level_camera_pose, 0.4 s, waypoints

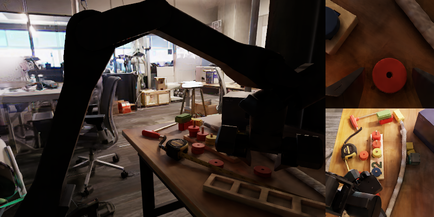R 218 225 429, 23 85 48, 89 1 -46, 47. Camera 249, 0 21 98, 100 2 0
R554556357523585548589501454047

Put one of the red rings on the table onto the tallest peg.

R554558357523585548589501454047
